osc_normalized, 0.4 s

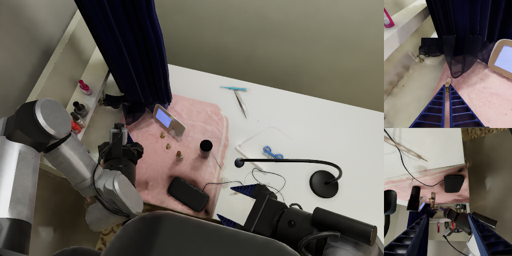R 229 -78 119, 21 69 -69, -96 28 0, 74. L 377 271 40, 85 33 -42, 27 -94 -19, 9. Camera 140 -6 818, 36 9 -93, 23 -97 0

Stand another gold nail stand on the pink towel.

[0.000, 0.000, 0.000, 0.000, 0.000, 0.000, -0.46, -0.227, -0.378, 0.065, 0.006, 0.088, -0.521, 1.00]
